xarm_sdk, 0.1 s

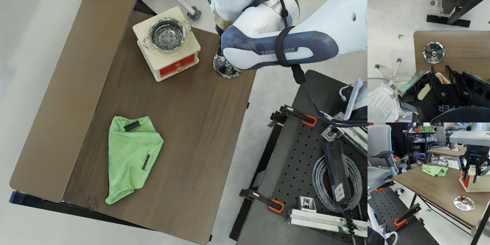R 594 -180 125, -3 0 -100, -19 98 1, 36. Camera 499 255 1102, 10 -19 -98, -89 -46 0
arm.set_servo_cartesian([593.8, -180.4, 124.9, 179.5, -1.5, -168.9])
arm.set_gripper_position(342)

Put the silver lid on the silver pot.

arm.set_servo_cartesian([575.0, -185.9, 83.0, 179.8, -0.1, -168.8])
arm.set_gripper_position(340)
